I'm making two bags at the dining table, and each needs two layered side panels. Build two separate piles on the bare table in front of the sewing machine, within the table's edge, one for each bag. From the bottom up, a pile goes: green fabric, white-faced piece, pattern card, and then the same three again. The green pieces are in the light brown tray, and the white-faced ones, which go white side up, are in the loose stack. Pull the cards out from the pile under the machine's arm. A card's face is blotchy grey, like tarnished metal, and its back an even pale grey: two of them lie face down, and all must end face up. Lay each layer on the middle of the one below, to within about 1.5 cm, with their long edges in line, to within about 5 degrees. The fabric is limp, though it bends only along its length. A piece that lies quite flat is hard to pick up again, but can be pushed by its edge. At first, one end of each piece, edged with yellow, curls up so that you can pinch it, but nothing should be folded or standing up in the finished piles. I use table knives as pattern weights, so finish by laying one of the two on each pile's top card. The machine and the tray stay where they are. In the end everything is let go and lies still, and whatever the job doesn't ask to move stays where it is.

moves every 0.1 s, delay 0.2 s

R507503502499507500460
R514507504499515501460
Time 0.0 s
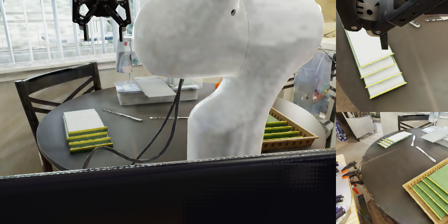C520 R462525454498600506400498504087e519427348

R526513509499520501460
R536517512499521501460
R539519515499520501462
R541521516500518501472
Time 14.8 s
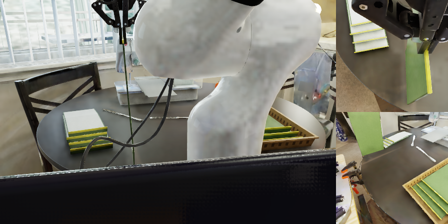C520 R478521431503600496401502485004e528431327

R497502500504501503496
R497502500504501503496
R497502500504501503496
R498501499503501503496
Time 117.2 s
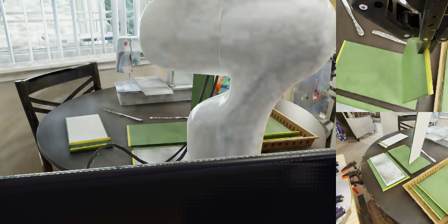C520 R536526492499600497408499462004e527430378

R517495513502510499496
R517495513502509499496
R516495512502508498496
R514495512502507498496
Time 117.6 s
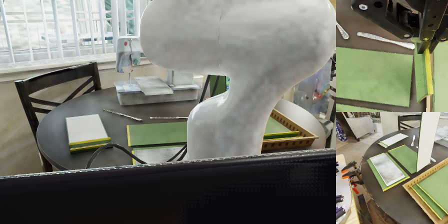C520 R543528493499600497404498473004e529431379

R511494511502506498496
R509494511502505499496
R509493511502505499496
R510494511502505498496
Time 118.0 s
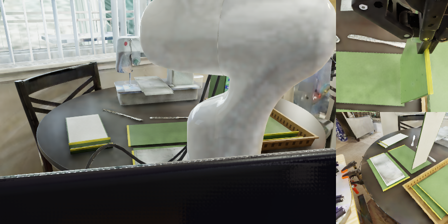C520 R548528494499600497402498479004e530431381

R508494510502504498496
R505493509502503498496
R502493509502501499496
R501492509503501499496
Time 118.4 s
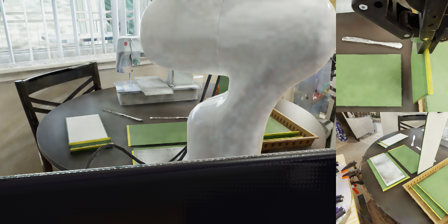C520 R550529494499600497401498484004e531431381

R501492509
R500492508
R500493507
R499495504
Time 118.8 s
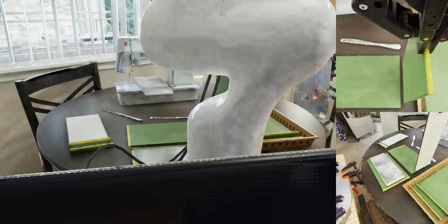C520 R551528495499600498401499484004e531432382

R499498502
hold
hold
hold
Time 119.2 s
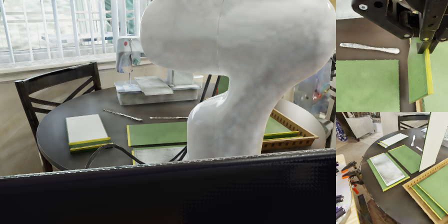C520 R551527497499600500401499485004e531432382

hold
hold
hold
hold
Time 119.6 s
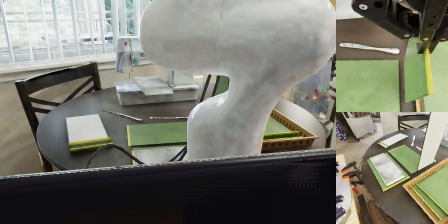C520 R551527497500600500401500485004e531432382

hold
hold
hold
hold
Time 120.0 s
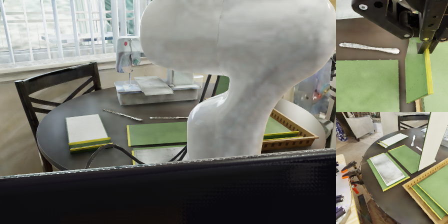C520 R551527497500600500401500485004e531432382

hold
hold
hold
hold
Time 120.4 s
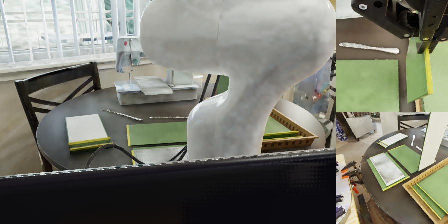C520 R551527497500600500401500485004e531432382

hold
hold
hold
hold
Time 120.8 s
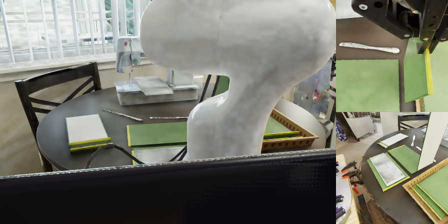C520 R551527497500600500401500485004e531432382

hold
hold
R499507500
R499514499
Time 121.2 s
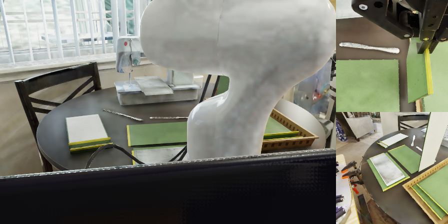C520 R551527497500600500401500485004e531432382

R497517499
R496517499
R493515500
R490513500
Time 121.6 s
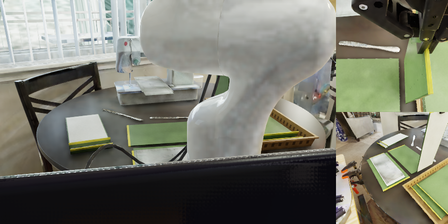C520 R550530496500600500401500484004e531432382

R487512499
R484511499
R479511498
R475511497
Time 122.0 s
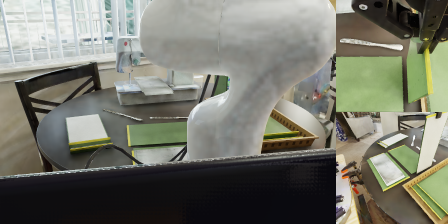C520 R547534496500600500401500484004e530432382

R469517495
R464524494
R462528493
R461530492
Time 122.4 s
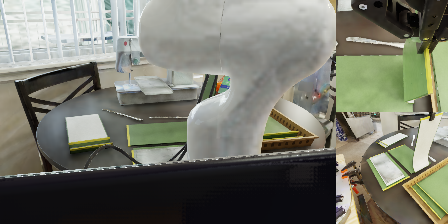C520 R540538495499600500401499484004e529432383

R462531493
R462532493
R471525496
R471526496
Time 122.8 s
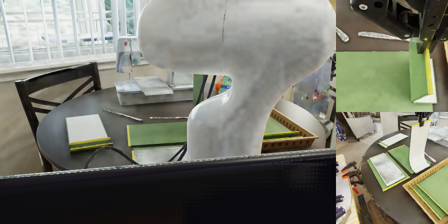C520 R528546493500600500401500484004e527432383

R470527496
R467531496
R471526497
R470527497
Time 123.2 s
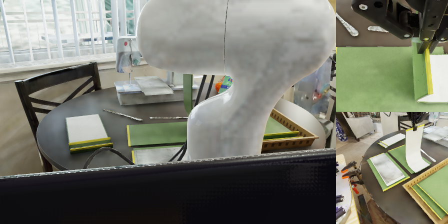C520 R519554491500600500401500484004e526433385

R469528497
R466531496
R471526497
R470527497
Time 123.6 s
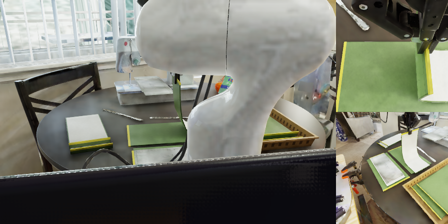C520 R510562490500600500401500484004e525434389

R469529497
R466532497
R471527497
R471529497
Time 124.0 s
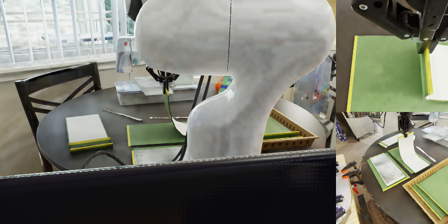C520 R501569488500600500401500484004e524437393

R471531498
R470534498
R468538498
R468541498
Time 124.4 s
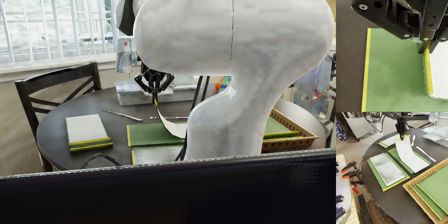C520 R492578487500600501401500484004e522440398

R473538500
R476538503
R478537505
R485528507
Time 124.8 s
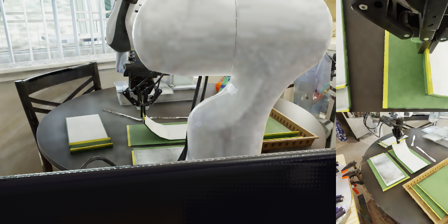C520 R483588484500600500401500483004e519444404

R487525507
R489522507
R493516508
R496511507
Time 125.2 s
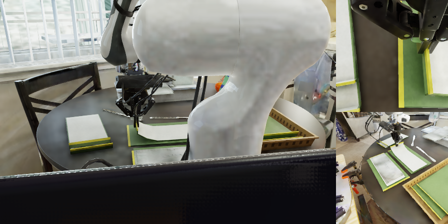C520 R478596483500600500401500483004e516449409

R498507508
R500504508
R500503507
R500504507
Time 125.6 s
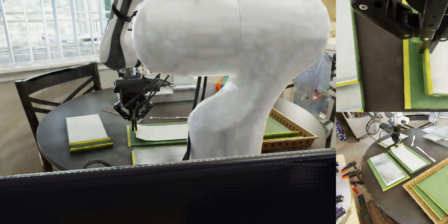C520 R476599483499600500401499484004e515451411

R500504505499501499523
R500504503499500499523
R500502501499500499521
R501501499499500499512
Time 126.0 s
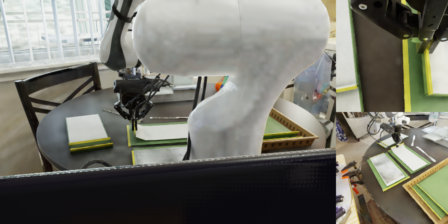C520 R476599485499600501401499484010e515452412

R502499498
R502498497
R502498497
R501498498
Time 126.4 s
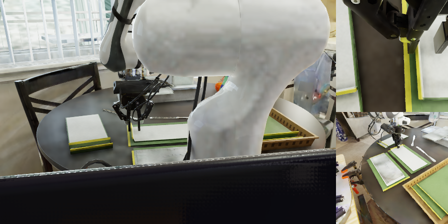C520 R476600485500600500401500484027e515453413

R501498498
R501498499
R501498499
R501498499
